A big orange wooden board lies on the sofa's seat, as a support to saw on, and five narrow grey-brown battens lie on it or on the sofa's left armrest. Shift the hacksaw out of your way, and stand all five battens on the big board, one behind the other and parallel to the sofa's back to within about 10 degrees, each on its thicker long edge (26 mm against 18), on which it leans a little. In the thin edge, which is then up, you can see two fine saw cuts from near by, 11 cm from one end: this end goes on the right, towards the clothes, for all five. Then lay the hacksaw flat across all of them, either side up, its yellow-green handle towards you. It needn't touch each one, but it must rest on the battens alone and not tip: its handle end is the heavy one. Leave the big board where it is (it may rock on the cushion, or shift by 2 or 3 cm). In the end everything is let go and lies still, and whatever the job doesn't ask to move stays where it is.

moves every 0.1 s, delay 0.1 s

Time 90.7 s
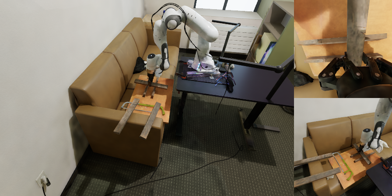C542 R513765593501600507469507405049e548597586

R496511513503491500490
R494512514503492500490
R491512514503493501490
R489511514503493501490
R489511514503493501490
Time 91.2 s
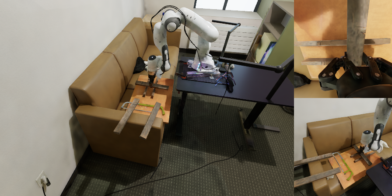C542 R515769593501600507473507404049e547601585

R489510514503493501490
R489509514503494501490
R489508514503494501490
R490505513503494501490
R490502513503494501490
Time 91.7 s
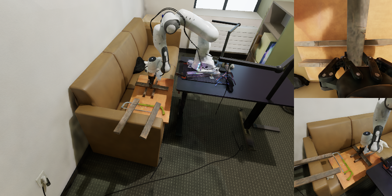C542 R515772593501600507473507404049e546604585

R490500513503494500490
R490500513503494500490
R490500513503494500490
R493500512503495500490
R496500509502497499490
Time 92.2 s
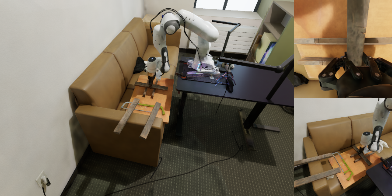C542 R513773594500600508476508403049e546605585

R499500505
hold
Re500500497
Re500500497
R502500499
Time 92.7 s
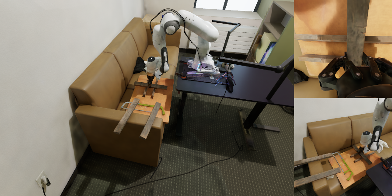C542 R512773597500599510479510403049e546606585

R504500496
R504500496
R504500496
R504500496
R504500496
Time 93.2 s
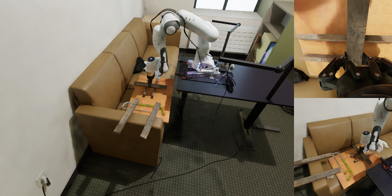C542 R511773597500599510478510403049e546606584

R504500496
R504500496
R504500497500500500515
R503500497500499500515
R502500498500499500515
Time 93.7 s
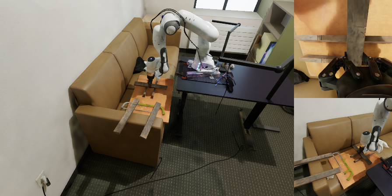C542 R512773596501599510478510403053e546605584

R499499500500500501508
R495498504
R495498505
R495498505
R495498505
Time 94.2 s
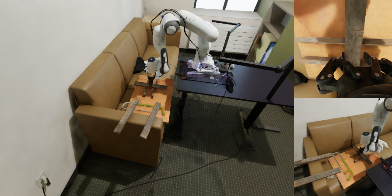C542 R514773595502600510478510403065e546605583

R496499504
R497499502
hold
R499494500502500500500
R500488499505500499500
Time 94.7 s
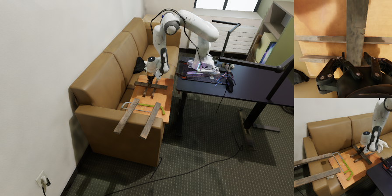C542 R512773596500600510478510403065e546605583

R500481498510500498500
R502476496514500496500
R504477493519501494500
R504479491522501493500
R504485491525501493500
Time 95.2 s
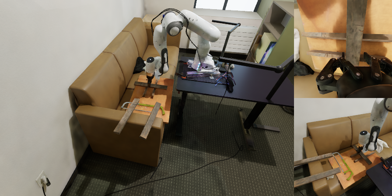C542 R511767596502597522479522405065e549602571

R502491493527501494500
R499495494527501495500
R495500496528501495500
R494505498528501495500
R492508500528501495500
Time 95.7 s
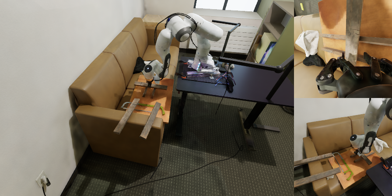C542 R512761591510587548482549415065e557602550

R491512501528501496500
R491515501528501496500
R492519501528500496495
R492522501528500497495
R492525502525500497494
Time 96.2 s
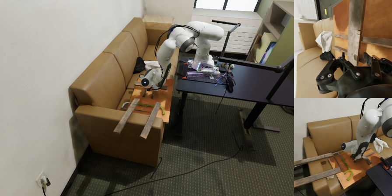C542 R512762589517564575486577438062e562617538

R493527503522500498500
R494528507517500499500
R495526511512500500500
R497521514508500500500
R499516515506501500500
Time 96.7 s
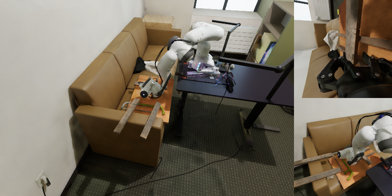C542 R511768590519547586489588454058e564636536

R500510512504501500500e494516514
R501507511503502500500e492509514
R501504511
R502503511
R503503508
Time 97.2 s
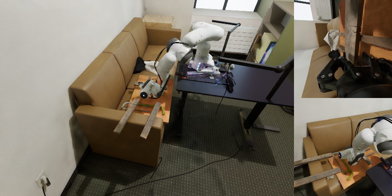C542 R511771594519544588489590457058e563641539

R504503507
R505503507
R505504506e492499509
R505504505e493499509
R505504504
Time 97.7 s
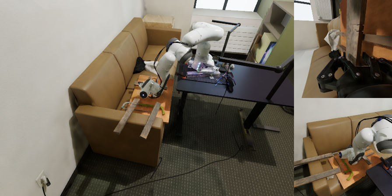C542 R511771597519544588489590458058e562641540

R504502502
R503501500
R503501499
R503500499
R502499500
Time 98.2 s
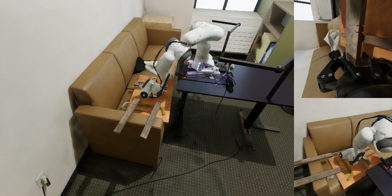C542 R512772598519543588489590458058e561641541

hold
hold
hold
hold
hold
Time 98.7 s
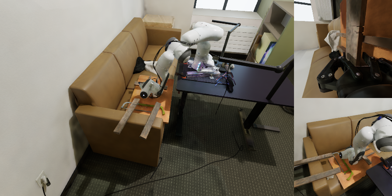C542 R512772598520543588489590459058e561640542

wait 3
R500496502500499501492
R501491503500499501492
R501488504500500501484
R502485505500500501491
R502484505500499501485
R502484507500499501492
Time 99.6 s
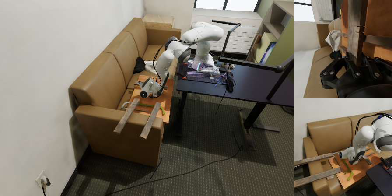C542 R512770598520543588488590459040e560639542

R502486507500499501462e497480499
R503488506499499501468e497482500
R503492505499499500471
R503494503498500500477
R502495503499500500477
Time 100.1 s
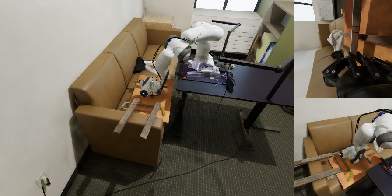C542 R512767599519542589488591460024e560635542

R501495502499499500477
R501495502
R501495502
R501495502
R500496501
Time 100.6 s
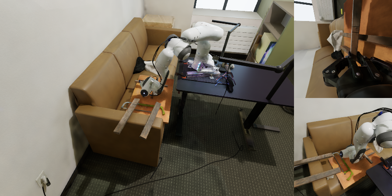C542 R512766600519542589489591459024e559634542

R500497501
hold
hold
hold
hold
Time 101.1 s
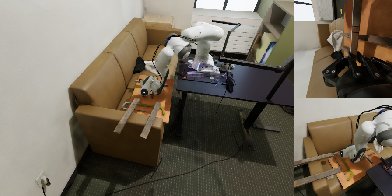C542 R513765600519543588489590458024e559632542

hold
R498496500496500502490
R498492500493500503490
R498484501487500504490
R499476502482500505490
R498474503478499505490
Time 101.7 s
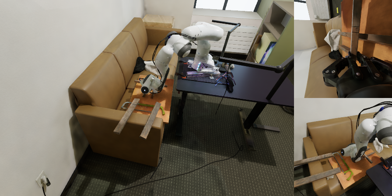C542 R511765599516551585486586451024e558627542

R499474505476499505490
R497479507475498504490
R494485508474496503490
R490490509474494502490
R487492510474493501490
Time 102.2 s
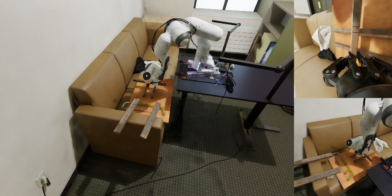C542 R508760601508574566483567427024e556608549

R484493510474492501490
R481494510474491501490
R480495509475491500490
R479495507475490500490
R478495506478488500490
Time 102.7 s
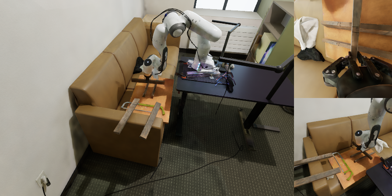C542 R504760604501592540490540409024e551599567

R476495507481485500490
R477495507487481499490
R477496506492478499490
R476497506497475500490
R475498506499474501490
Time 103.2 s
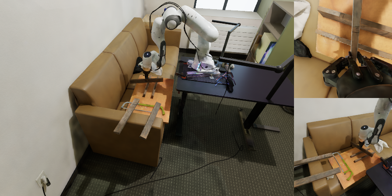C542 R500759606497598521507521403024e548596587

R475499507500473501490
R474500509501472501490
R474501512501472501490
R474502514501472502490
R474504515501473502490
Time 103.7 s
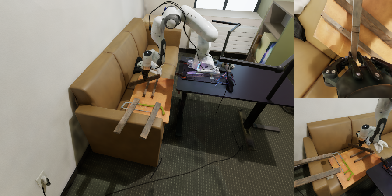C542 R496758607491598519543520412024e548596591

R474505516502473502490
R473506516502472502490
R472506516502472502490
R472506516501472503490
R472506515501472503490
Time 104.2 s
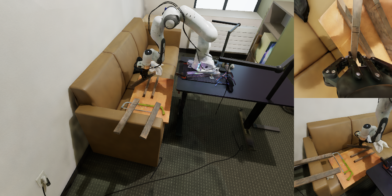C542 R492757609486598516567521429024e548597594

R473507514501472503490
R473507514501472503490
R472507512501473503490
R472508511500473503490
R473514511500477503490
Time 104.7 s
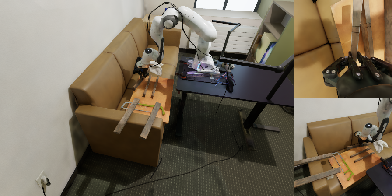C542 R487758612481597512589522460023e548601600

R475521511499480504490e498532525
R478531511500486503490e495540515
R480537507500491503490
R481535505499494503490
R481532504499497504490
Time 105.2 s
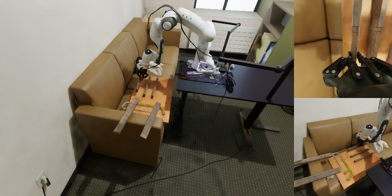C542 R485764613479597508595522478023e548607607

R480527505499498504490
R481523507500499504490
R481520508500499504490
R482515508500500504490
R482513508500500503490
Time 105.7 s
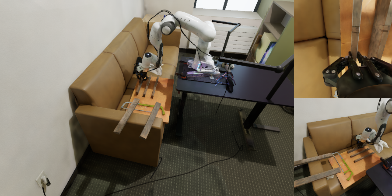C542 R485772613479597506595522480023e546615607

R483513508501500503490
R484513507501500503490e499520500
R485514507501500503490
R485514507
R486511507
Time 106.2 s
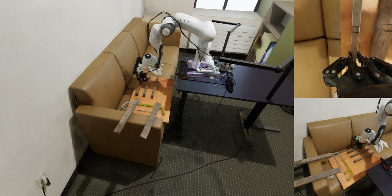C542 R484775613478597506595523480023e546619607

R486508507
R486506507
R486505507
R486505507
R488505506
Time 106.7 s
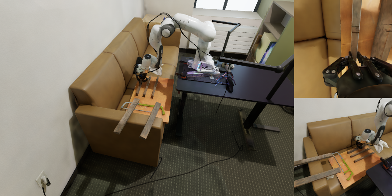C542 R483776613478597507595523481023e546620607

R491504504
R495503502
R498501501
R499500500
hold
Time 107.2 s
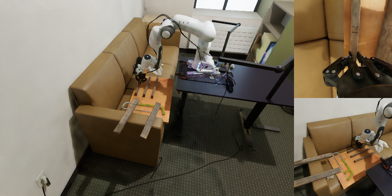C542 R481777615476597507595525480023e546623607

hold
hold
hold
R502500499500500500514
R503500499500500500511
R504498499500500500511e499498496
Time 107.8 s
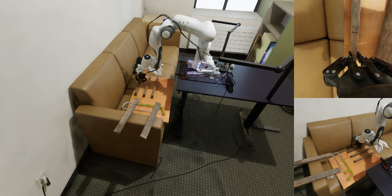C542 R480777615475597507595525480023e546623606

R506497499
R509490499
R512483499
R515475498
R517468497e500463487
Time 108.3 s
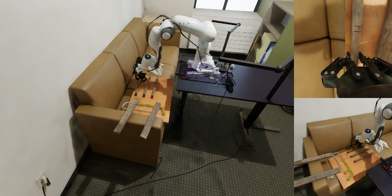C542 R480776614474596507594527480034e545623603

R520458489500500497500e502451484
R524451482500501496500
R529449467500501495504
R531449455500501494500
R532456451501502494508
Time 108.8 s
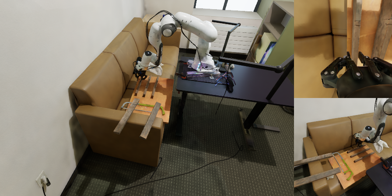C542 R480763608473596505594528480036e545611595

R532463452501503494500e513447474
R531468455502503494500
R529477470502503494500
R527478472502503494500
R526478471502503494500
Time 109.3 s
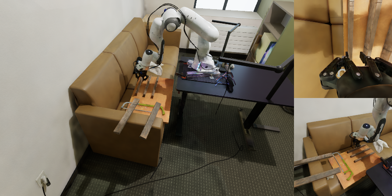C542 R483753591475597504594526479043e548599586

R526475466502503495500
R524479474501502495500
R524477473502502495508
R524476471502502495508
R525474466502502495506
